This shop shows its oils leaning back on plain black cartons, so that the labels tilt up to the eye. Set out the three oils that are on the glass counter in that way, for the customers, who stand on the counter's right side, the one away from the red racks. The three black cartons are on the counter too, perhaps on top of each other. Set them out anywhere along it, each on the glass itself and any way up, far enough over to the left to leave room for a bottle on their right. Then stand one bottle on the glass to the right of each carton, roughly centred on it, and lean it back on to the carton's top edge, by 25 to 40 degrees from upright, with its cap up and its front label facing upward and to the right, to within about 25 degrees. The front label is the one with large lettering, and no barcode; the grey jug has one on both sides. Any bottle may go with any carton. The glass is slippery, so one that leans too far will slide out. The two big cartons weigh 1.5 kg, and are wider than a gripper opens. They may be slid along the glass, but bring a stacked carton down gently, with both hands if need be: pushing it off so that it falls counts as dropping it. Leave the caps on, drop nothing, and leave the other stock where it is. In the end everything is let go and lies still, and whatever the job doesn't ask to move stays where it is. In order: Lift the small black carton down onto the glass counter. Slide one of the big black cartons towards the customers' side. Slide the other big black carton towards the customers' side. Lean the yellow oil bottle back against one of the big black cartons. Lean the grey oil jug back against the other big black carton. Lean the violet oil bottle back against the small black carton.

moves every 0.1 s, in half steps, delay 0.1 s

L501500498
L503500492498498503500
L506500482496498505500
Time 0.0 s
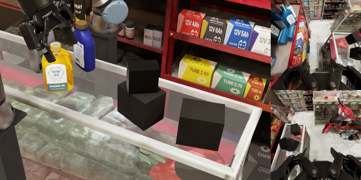C537 R462616435543588479457500410087 L559620636540589478457497410088

L511498468493496510500
L517498453492494514500
L521498436490492517500
L526500420489488522500
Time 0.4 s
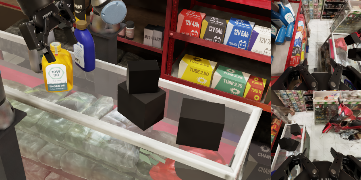C537 R462616435543588479457500410087 L560620633538590476458494409088

L528504404490486525500
L529508385490484527500
L528512367492484531500
L523518349494482533500
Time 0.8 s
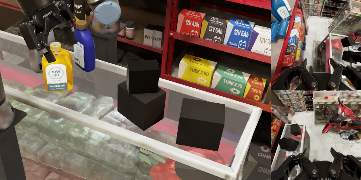C537 R462616435543588479457500410087 L564621620528592474465484408088

L517526330497480535500
L509534311500478534500
L497542293503478534500
L483552278506476532500
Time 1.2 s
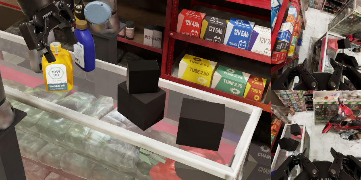C537 R462616435543588479457500410087 L566624602518595474474479406088

L467560266510476530500
L449568258512476528500
L456556312510482520500
L438560309511482518500
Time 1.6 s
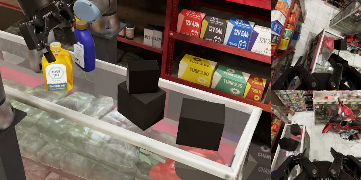C537 R462616435543588479457500410087 L563631575508597478487480403088

L423568306514480515500
L402578291517480515500
L379588281518478513500
L401570329516484509500
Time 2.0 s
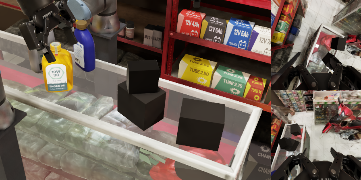C537 R462616435543588479457500410087 L555639552502599484496484401088

L388572335514484508500
L379576343515484506500
L364582340515482503500
L354584344516482502500
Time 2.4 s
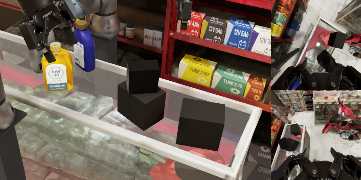C537 R462616435543588479457500410087 L541648531499600491503491400088

L353582356514484501500
L361576375513486499500
L375568397511488498500
L396554419508490499500
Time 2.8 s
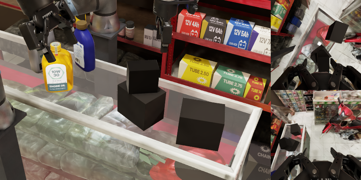C537 R462616435543588479457500410087 L524658513499600497510497401088

L424540442507494497500
L450526464
L474514478
L487508488
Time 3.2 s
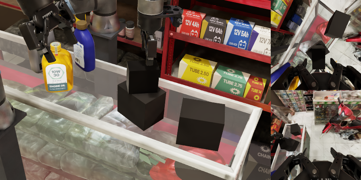C537 R462616435543588479457500410087 L514663506500600501514501401088

L495504494
L498502496
hold
hold
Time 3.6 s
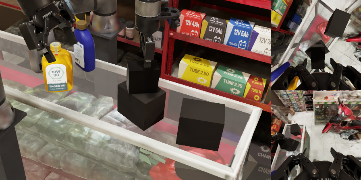C537 R462616435543588479457500410087 L512664505500600501514501401088

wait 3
L499508502
L494528505
L493538507500498500500
L493534507
L495524506
L496514505
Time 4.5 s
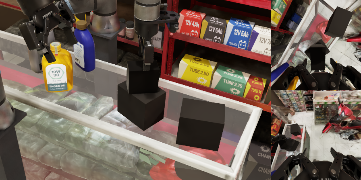C537 R462616435543588479457500410087 L512667505500600501514501401088

L498506503
L498502503
hold
L499512502
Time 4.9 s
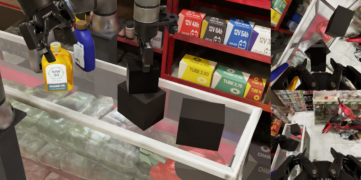C537 R462616435543588479457500410087 L512669505500600501515501401088

L499536502
L500548500
L500544500
L500534500
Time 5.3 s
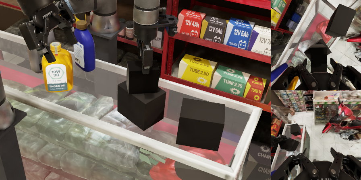C537 R462616435543588479457500410087 L511671505500600501515501401088

L500522500
L500512500
L500508500
L500504500
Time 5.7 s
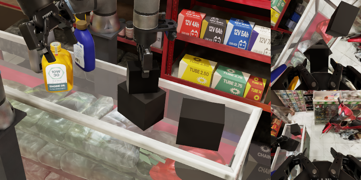C537 R462616435543588479457500410087 L511674505500600501515501401088

hold
hold
hold
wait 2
L500500500499500502460
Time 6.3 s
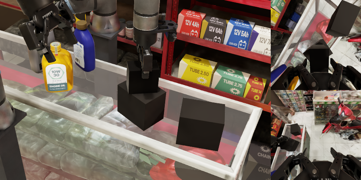C537 R462616435543588479457500410087 L511675505500600501515501401088

L501502498499502502460
L501502498499502502460
hold
L503502500500500500460
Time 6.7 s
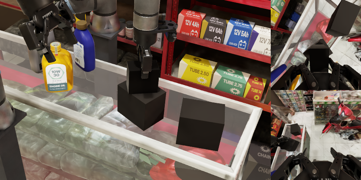C537 R462616435543588479457500410087 L511675505500600501514501401061

L502502501500500500460
L502502501500500500460
L502502501500500500460
L502494501500500500460
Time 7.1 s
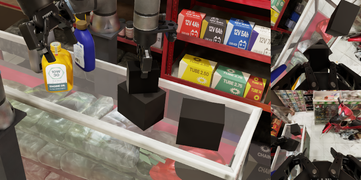C537 R462616435543588479457500410087 L511675505500600500514500401059

L502488501
L502480501
L502472501
L503474500
L503478500
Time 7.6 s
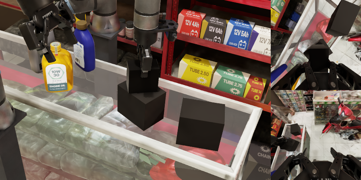C537 R462616435543588479457500410087 L511674505499600501514501401058

L503484500
L503488500
L501490498
L501492498
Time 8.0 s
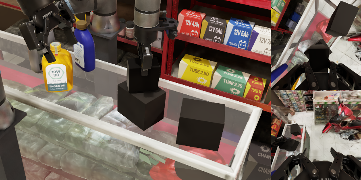C537 R462616435543588479457500410087 L511673505499600501514501401058

L500494500
hold
hold
hold
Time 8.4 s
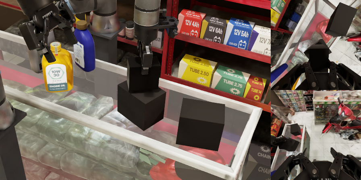C537 R462616435543588479457500410087 L511671505500600500514500401058

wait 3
L499502509500504500490
L495498531500514500490
L490492562500528500490
L484486600500546500490
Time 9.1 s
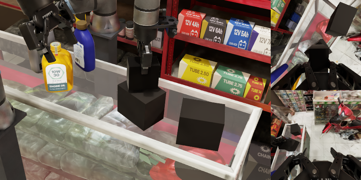C537 R462616435543588479457500410087 L511672507500600500512501401058

L475486633500560500490
L468490657500570500490
L461498669500576500490
L459504665500574500490
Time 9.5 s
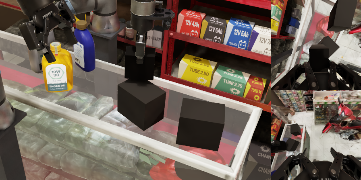C537 R462616435543588479457500410087 L509670521500600501489500401058

L461510649500566500490
L468510615500552500490
L479508576500534500490
L487506545500520500490
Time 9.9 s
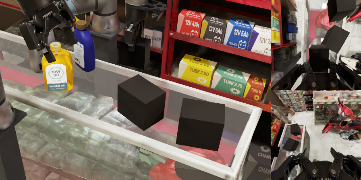C537 R462616435543588479457500410087 L504670539500600501462500407058

L494504523500510500490
L497502510
L499502504
hold
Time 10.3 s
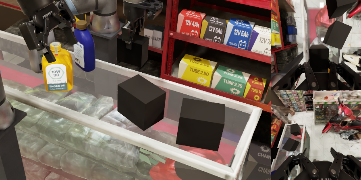C537 R462616435543588479457500410087 L503671543500600501457500410058

hold
L498520506
L488572523
L471634550
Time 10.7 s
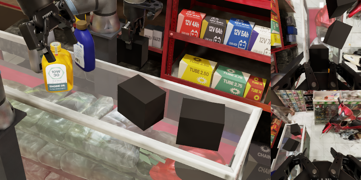C537 R462616435543588479457500410087 L503672543500600501456500410058

L454686580
L440704600
L442678596
L457624573
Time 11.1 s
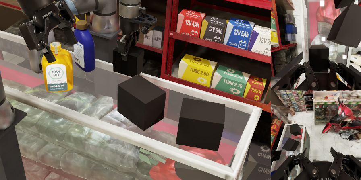C537 R462616435543588479457500410087 L498691551500600501456500410058

L472574546
L484538525
L493518513
L496508505
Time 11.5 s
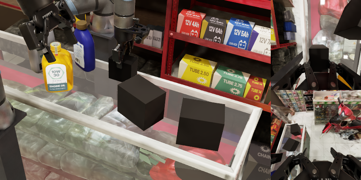C537 R462616435543588479457500410087 L494703558500600501456500410058

L499504502
hold
hold
hold
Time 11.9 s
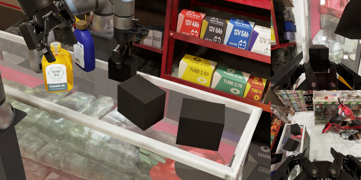C537 R462616435543588479457500410087 L494704559500600500456500410058

L500502500
L500504500
L500506500
L501508498
L500508500
L500508500
L500508500
L498508499
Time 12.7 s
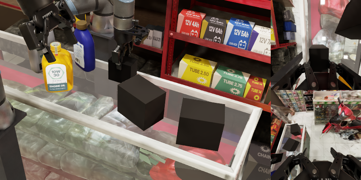C537 R462616435543588479457500410087 L494704558500600501456500410058

L498508499
L498508499
L500506500
L500504500
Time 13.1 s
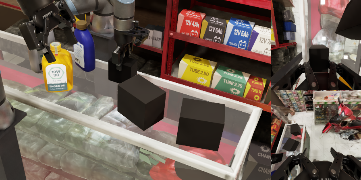C537 R462616435543588479457500410087 L494705558500600501457500410058

hold
hold
L499500502500500500530
L499500502500500500530
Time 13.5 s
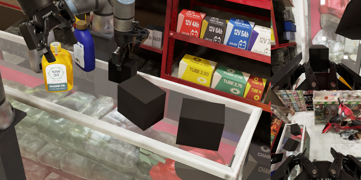C537 R462616435543588479457500410087 L494706558500600500457500410058

L499500502500500500530
L499500502500500500530
L499496502500500500528
L500492500500500500511
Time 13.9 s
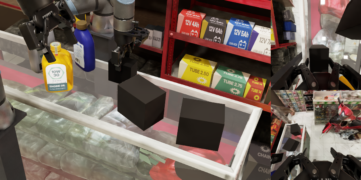C537 R462616435543588479457500410087 L494706558500600500457500410082

L500482500
L500474500
L498466499
L498462499
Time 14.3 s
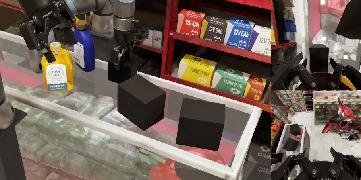C537 R462616435543588479457500410087 L494704559500600501457500410088

L500458500
L500458500
L500466500
L500476500
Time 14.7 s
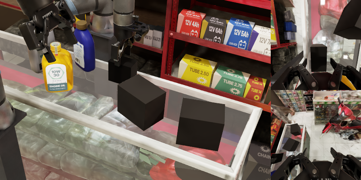C537 R462616435543588479457500410087 L494700559500600501457500410088

L501486498
L501492498
L501496498
L500496500
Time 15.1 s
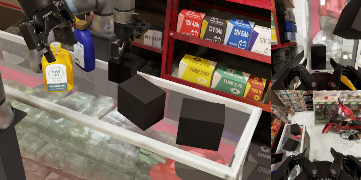C537 R462616435543588479457500410087 L494698558500600501457500410088

hold
hold
hold
hold
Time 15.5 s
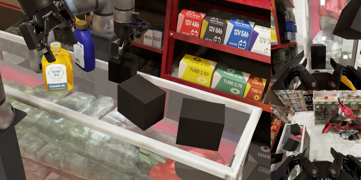C537 R463616435543588479457500410087 L494697558500600500457500410088

hold
R504500501
R512504504500494503500
R527508507501488506500
R545512513501478508500
R566518518500468510500
R585526522501460513500
R603536528501452516500
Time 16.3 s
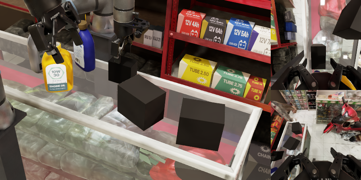C537 R467618436542589483464499407087 L494697558500600500457500410088

R621546531503444517500
R636556534505436516500
R649568537505430516500
R659580539509424514500
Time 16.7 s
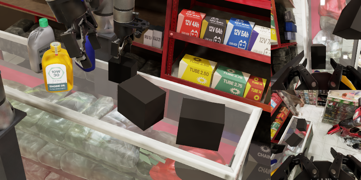C537 R481623440538592493486498401087 L494697559500600500457500410088

R667592539511420513500
R671606540513416509500
R674618540514414505500
R674632540516412502500
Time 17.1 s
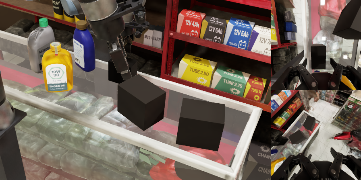C537 R501633445532594509519502402087 L494697559500600500457500410088

R672644539518412499500
R668654538519412494500
R662664536521414491500
R653672534523416485500
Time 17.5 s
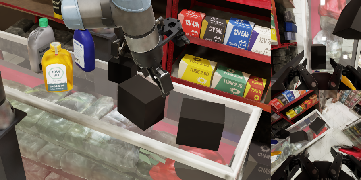C537 R522650450525593526554509416087 L494697559500600500457500410088

R640676532525420483500
R629678530525426479500
R616678527526432477500
R603674525525436476500
